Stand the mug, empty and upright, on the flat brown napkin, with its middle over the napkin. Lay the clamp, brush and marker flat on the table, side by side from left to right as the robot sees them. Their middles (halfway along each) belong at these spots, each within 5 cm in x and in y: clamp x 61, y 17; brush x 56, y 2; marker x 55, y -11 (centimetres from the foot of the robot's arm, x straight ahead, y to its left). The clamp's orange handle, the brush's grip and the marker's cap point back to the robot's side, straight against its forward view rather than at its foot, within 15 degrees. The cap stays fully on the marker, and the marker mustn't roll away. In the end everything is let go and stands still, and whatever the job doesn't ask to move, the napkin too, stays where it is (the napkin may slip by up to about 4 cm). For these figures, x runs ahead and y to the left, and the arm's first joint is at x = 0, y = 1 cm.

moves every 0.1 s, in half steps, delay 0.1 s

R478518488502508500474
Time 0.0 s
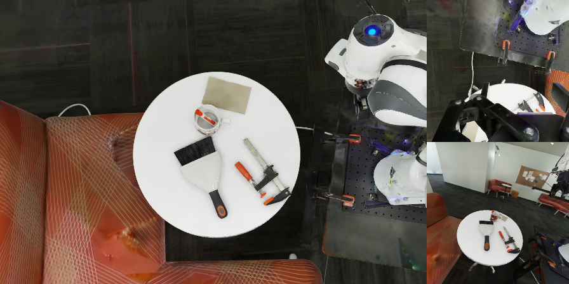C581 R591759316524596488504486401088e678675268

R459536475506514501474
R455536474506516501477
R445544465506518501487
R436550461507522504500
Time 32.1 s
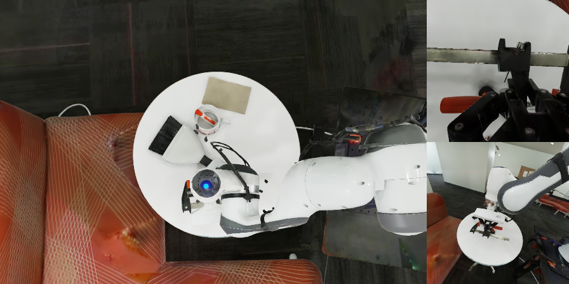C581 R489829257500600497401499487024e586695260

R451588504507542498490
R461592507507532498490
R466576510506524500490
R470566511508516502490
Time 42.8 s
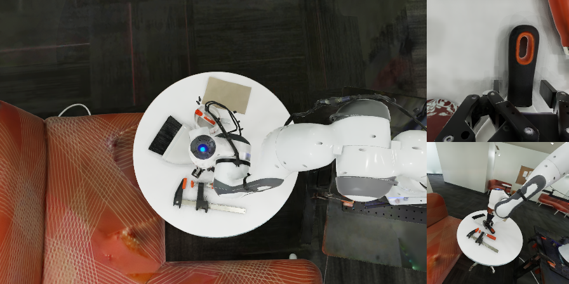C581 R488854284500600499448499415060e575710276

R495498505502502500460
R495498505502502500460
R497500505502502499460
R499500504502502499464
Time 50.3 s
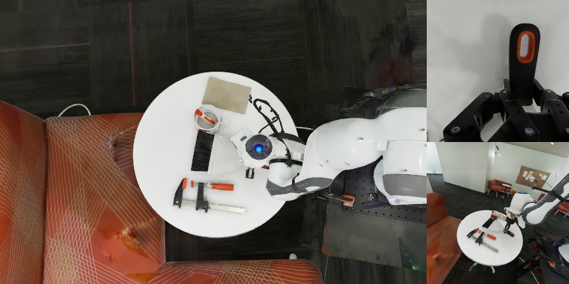C581 R527848284503600501484501401036e592689275

R490518498499496506490
R492516498499496506490
R492518498499496506490
R492520498499496506490
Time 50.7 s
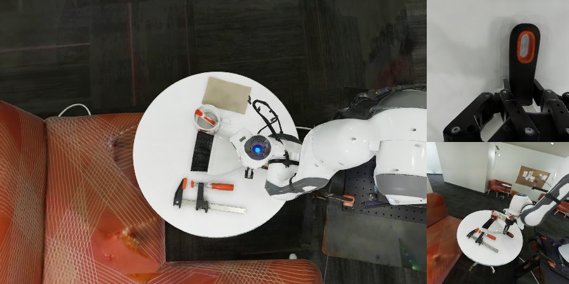C581 R527851285503600501484501401036e589691276

R492518498499496506490
R493512496499496506490
R495506497499496506490
R495502497499496506525
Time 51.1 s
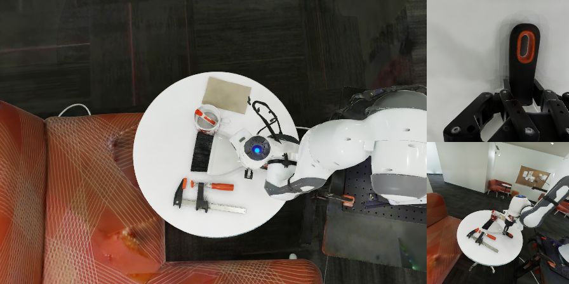C581 R526853285502600501484501401036e588693276

R497502497499496504525
R497502497499496504525
R499504498499498504517
R500504498498498501508
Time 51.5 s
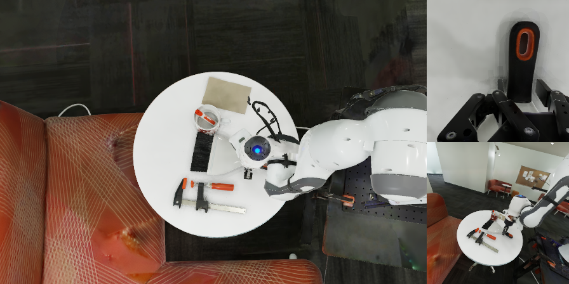C581 R525853284501600501485501401056e588693276

R504504499
R506502500
R504500501
hold
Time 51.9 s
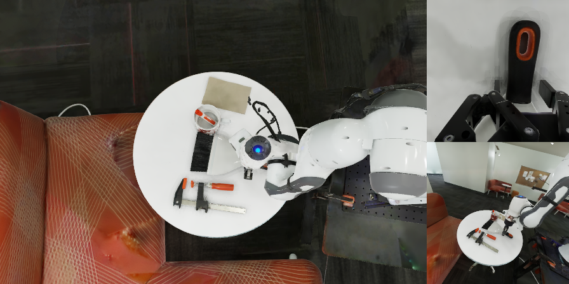C581 R525853284501600500486500401060e587693277

hold
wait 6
R500468500
R500436500
R493398511503502505492
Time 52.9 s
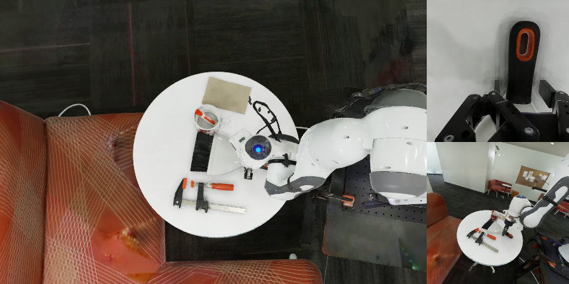C581 R525853284500600500486500401060e588692277

R489368518502504507492
R476364544505508512495
R467372566508512518500
R462402575509514521500
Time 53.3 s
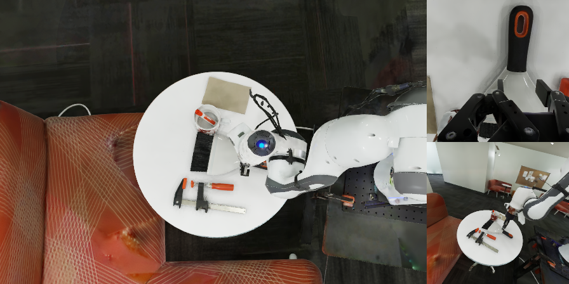C581 R519837288492600502484500401052e597685276

R460430574509516521500
R455452569511514523500
R452462568511514523500
R448464567508516525500
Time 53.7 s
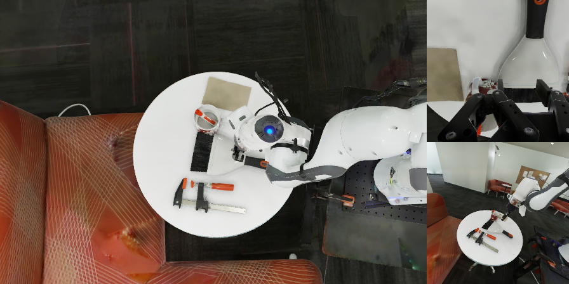C581 R512825299480598507477502403052e603681277

R444464566508516525500
R439468567508516525500
R438476565506514524500
R440484557505512522500
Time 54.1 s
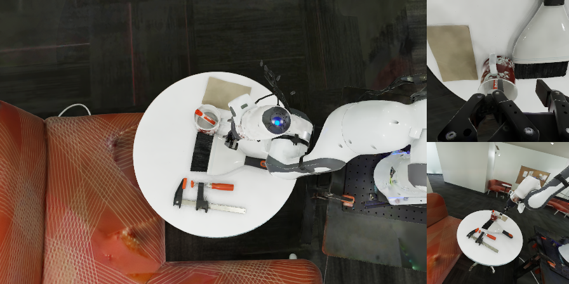C581 R505819309467594512471503404052e603681278

R446492550504512517500
R456498534501510513500
R459510523499508510500
R465516516499506510500
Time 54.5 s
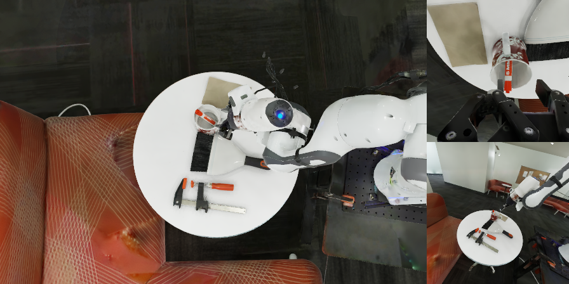C581 R500816316460590516467502406052e601683280

R467522514500506508500
R470524513499506506500
R470522511499506506500
R468520511499506506500
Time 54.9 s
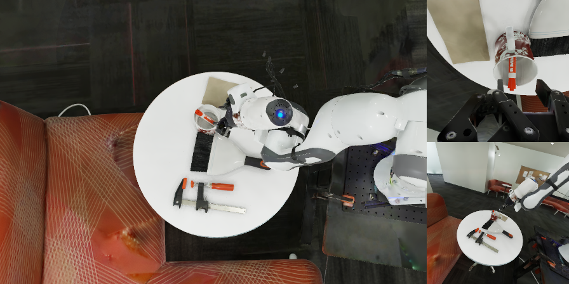C581 R497818319457588518466502406052e598685282

R470518511499506506500
R473516508499504506500
R476514504499504504500
R479510501
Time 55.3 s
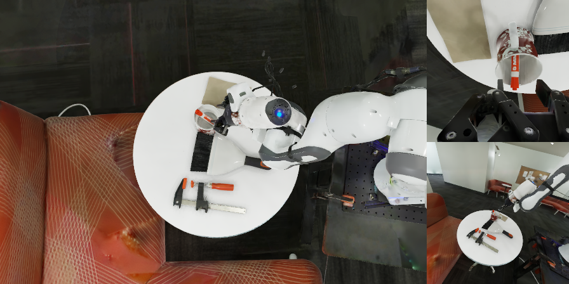C581 R496820320455587519465502406052e596687283

R480508497
R482506497
R482506497
R484506496
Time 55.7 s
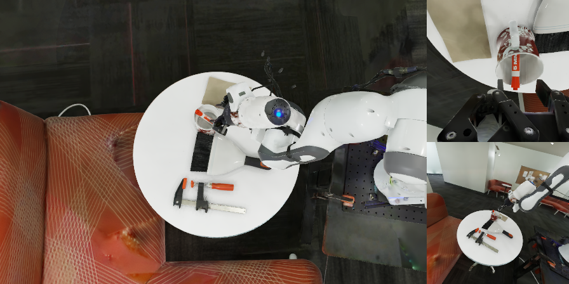C581 R495820321454587519464501407052e595688283

R488506497
R494504499
hold
R503498503
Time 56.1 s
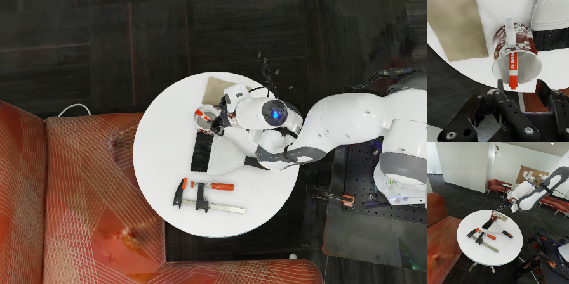C581 R493821320454587518463500407052e594689283

R503498503
R503496503
R504496501
R504498501
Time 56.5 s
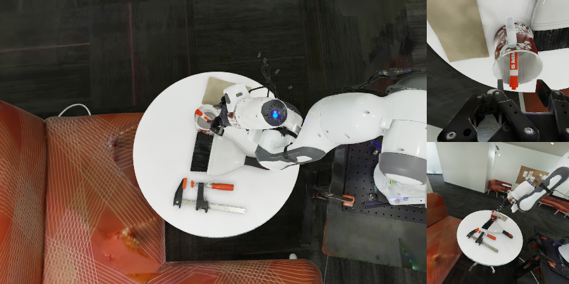C581 R493821320454587519463500407052e594689283

R504498499
R502498499
R502498499
R502498499
R504498499
R504498499
R504498499
R504498499
R504498499
R504498499
R504498499
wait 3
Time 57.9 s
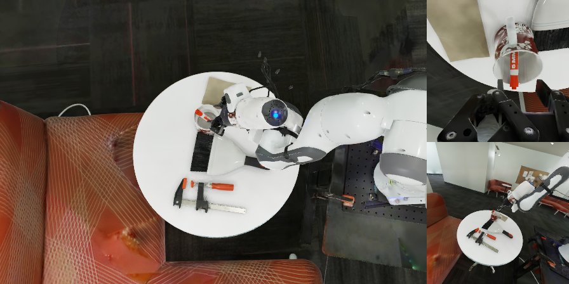C581 R493821320454587519463501407052e594689283

hold
hold
hold
R494512500498500500477
R488526499498500500477
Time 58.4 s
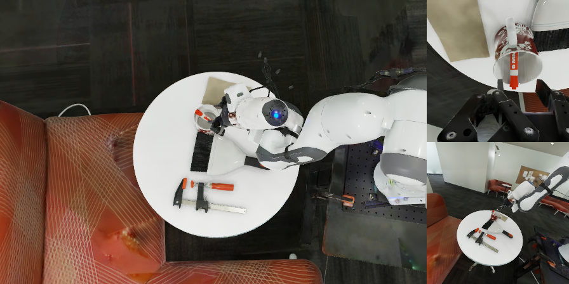C581 R493821320454587519463501407050e594688283

R482538499498500500481
R473548499498500500490
R465554501
R458556504
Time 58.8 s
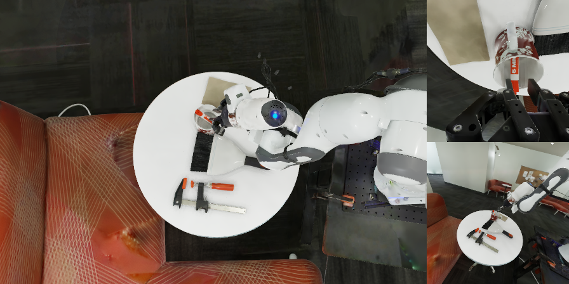C581 R494824320455588519464501407029e592690283

R453558507
R450558508
R450556508
R452554508500500506500
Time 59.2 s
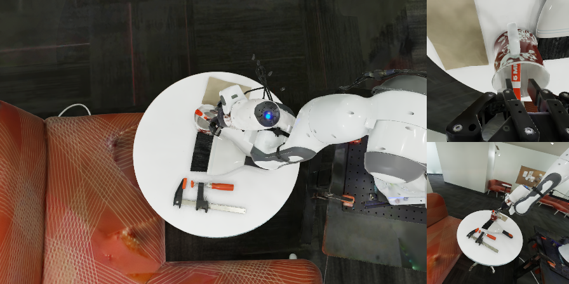C581 R491830321457588518464502407029e588695284

R454552509500500508500
R455550507500500508500
R461540507499500506500
R468528504499500506500
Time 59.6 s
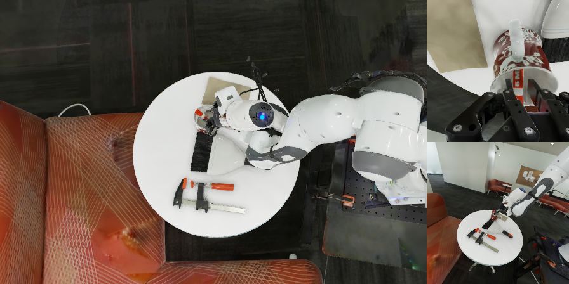C581 R488836322456588519464502407029e584699285

R472518503499500506500
R477514500499500506500
R480512499499500506471
R480514499499500506471
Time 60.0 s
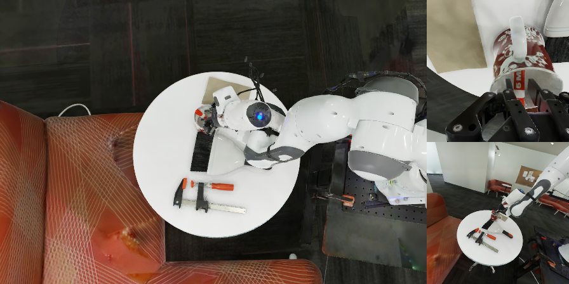C581 R486837322456588519464502407027e582701286

R484512500499500506474
R487510501499500504484
R494510500500500502484
R496510499500500500484
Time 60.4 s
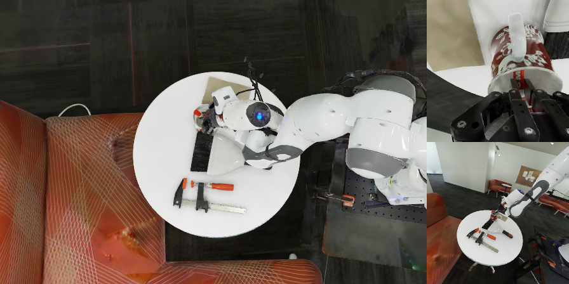C581 R484838322454587518464500407016e582703287

R498510500
R500510498
R500510498
R502510499
R498490500
R496470501
R491444502
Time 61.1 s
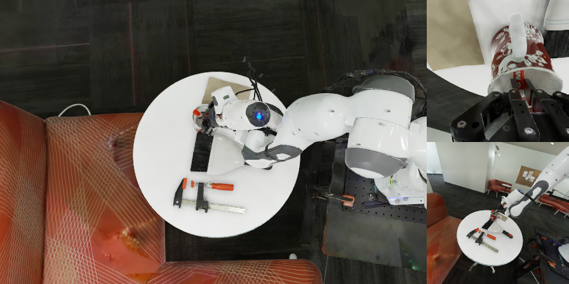C581 R484837323453587518464500407016e582703287

R489420503
R489390503
R491368504
R497366503498500493490
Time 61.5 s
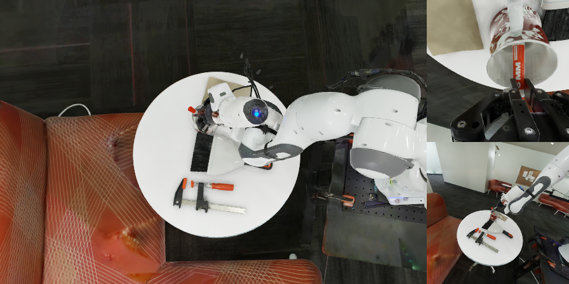C581 R479829324452585519464500407016e584699287

R503374505498500493490
R512412501500500494490
R519450499500500494490
R523478498500500494490
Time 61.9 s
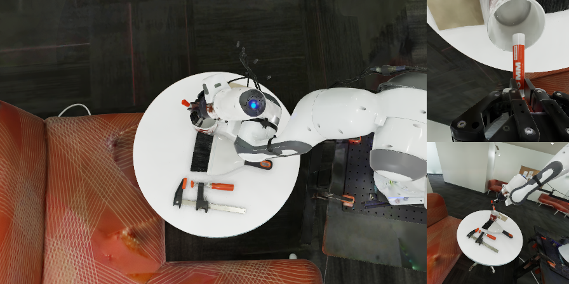C581 R476813325451585518463499407016e591692285

R526492496500500492490
R526494496500500492490
R524492496500500492490
R520490495
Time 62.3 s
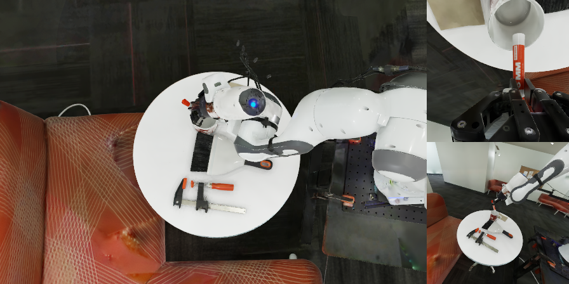C581 R477812325452586518463500407016e591691284

R516488494
R512490495
R507494498
hold
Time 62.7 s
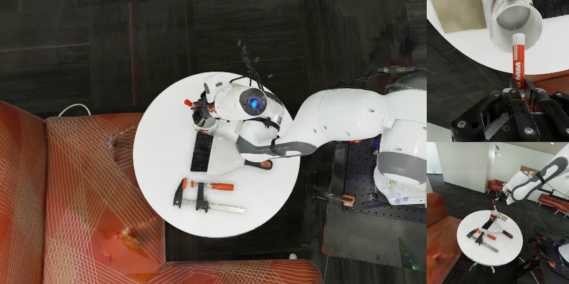C581 R479811324454587518464500407016e593689283

hold
R498504501
R496502501
R496502501
R496502501
R496502501
R496502501
R496502501
R496502501
R496502501
R496502501
R496502501
R496502501
R496502501
R494502500
R496500501
R496500501
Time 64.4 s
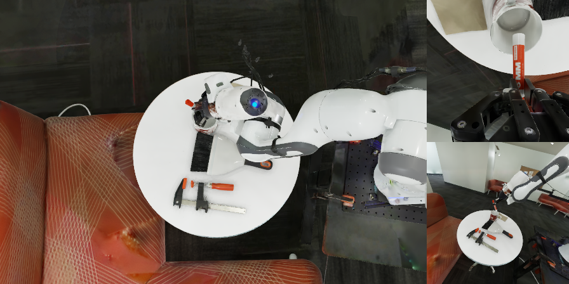C581 R479811324455587518463501407016e593689283

hold
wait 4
R504474499495506503490
R509450496491514504490
R518444492482528506490
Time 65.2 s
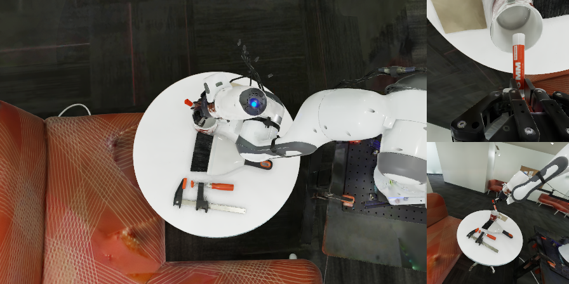C581 R479810325454587518463500407016e593689283

R530448487476538506490
R544468482472546505490
R552484480470548503490
R557498479468550502490
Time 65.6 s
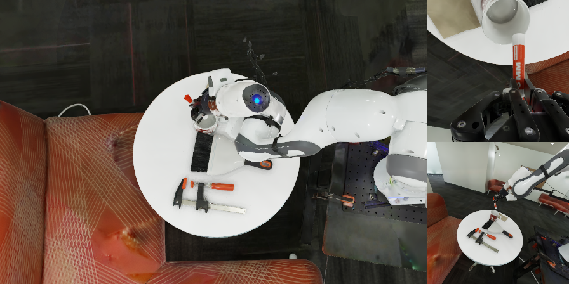C581 R479804325453586518447489416016e596686282

R556504481468550502490
R554508481468550502490
R554510483468550502490
R552512482470550503490
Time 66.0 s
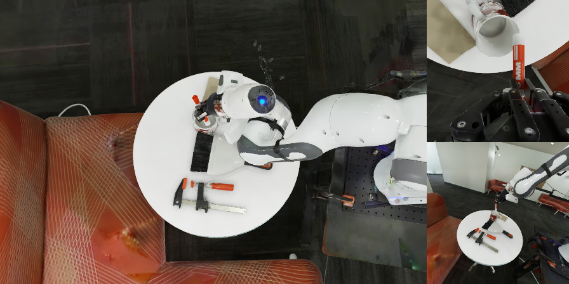C581 R484806323455588516429476434016e598685280

R552512482470550505490
R550512482470552505490
R550512484472552505490
R548510483472552505490
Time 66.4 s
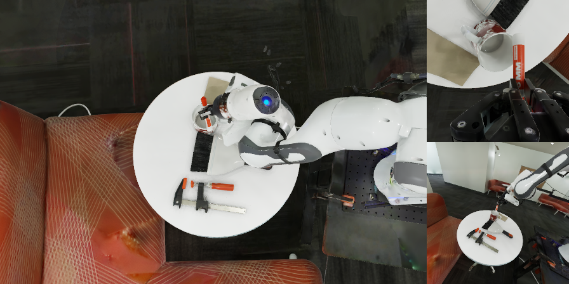C581 R488810321457589514416466457016e598684279

R547510485474552506490
R547510485473552508490
R547510487473552508490
R547510487474552506490
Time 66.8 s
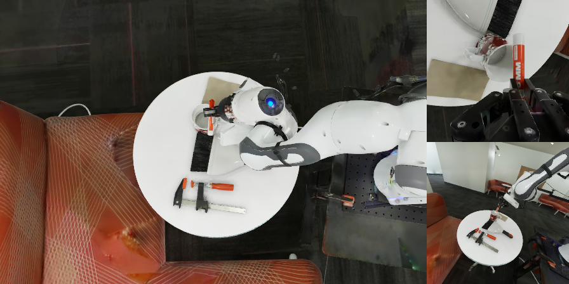C581 R493813320458590513410460485016e598684278

R545510485474552506490
R544510482474552506490
R542510482475552508490
R542510480476552506490
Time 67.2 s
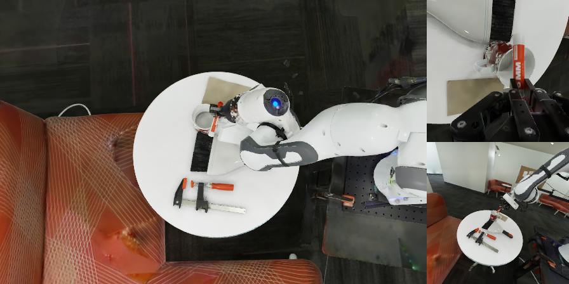C581 R498817319460591512410458513016e598684277

R542510480474552506490
R543510484474554506490
R543510484474554506490
R543510486476554506490
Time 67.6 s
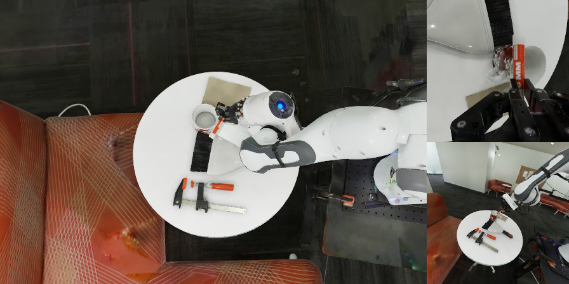C581 R502820317461591510418460541016e598684276

R542510488476554506490
R542512488476554504490
R542512490474554504490
R540512490476554504490
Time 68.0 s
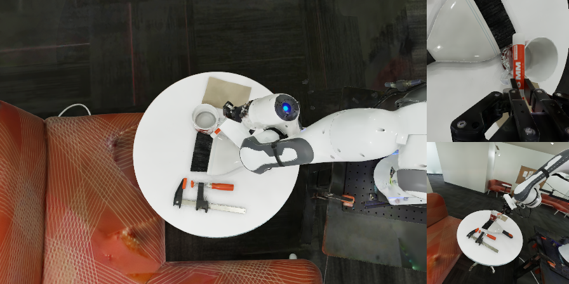C581 R507823315461592509432465565016e598684276

R540514490476554504490
R540516490476554504490
R540518490477554502490
R539520491477554502490
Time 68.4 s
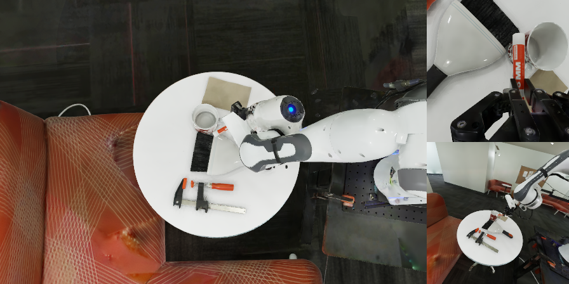C581 R511826313462592507452473584016e598684277

R539522491477554502490
R539528491477554502490
R536532495477554500490
R534538496477554500490
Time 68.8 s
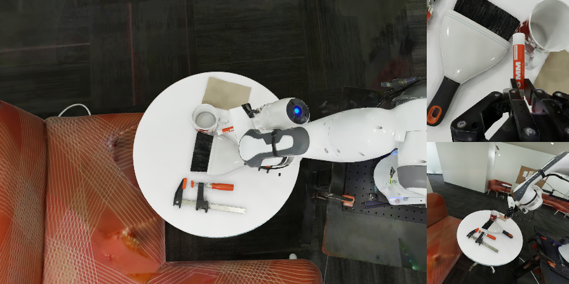C581 R516830311463593506476484596016e597685278

R530544497477554500490
R523562498481550501490
R516570500485540500490
R510572502489532501490
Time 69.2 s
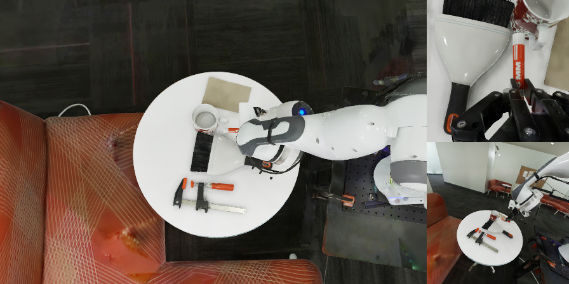C581 R522837310464593504502496600016e594688280

R500554506494520500490
R495546505496510501490
R491538504
R491534504
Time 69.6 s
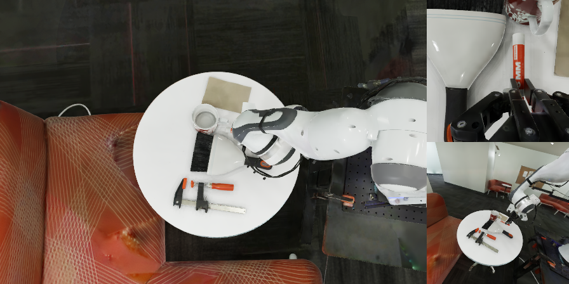C581 R524845310465594505514500599016e588693280

R493530504
R495522505
R495518503
R495518503
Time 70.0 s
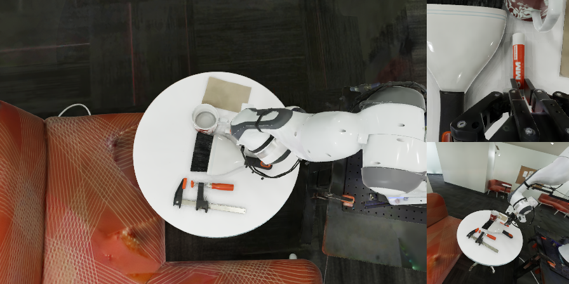C581 R523850310466594505514500599016e585696279

R495518503
R497520503
R497518503
R497512503
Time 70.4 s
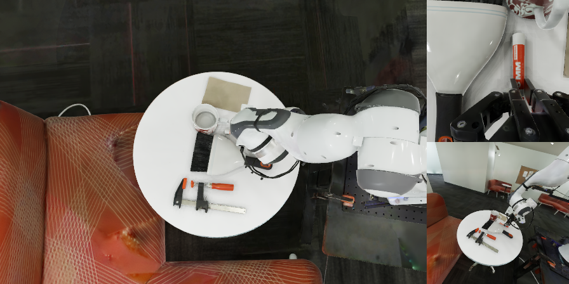C581 R523852310465594505514500599016e583698278

R498506501
R500506502
R500506500
R502504500500500502520
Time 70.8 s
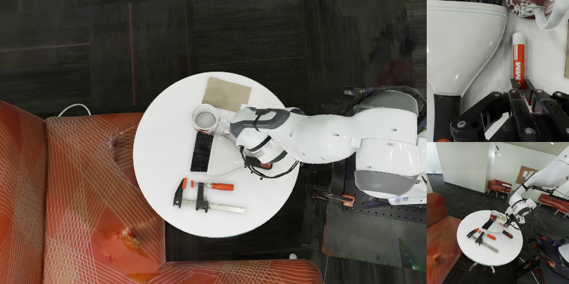C581 R522853310465593505514500599016e583699277

R502504500500500502521
R502504500500500500520
R502502500500500500512
hold
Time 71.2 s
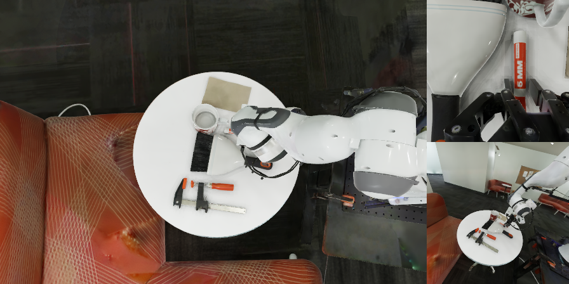C581 R523854310464593505514500599035e582699277

R498494500
R498494500
R498494500
R500496500
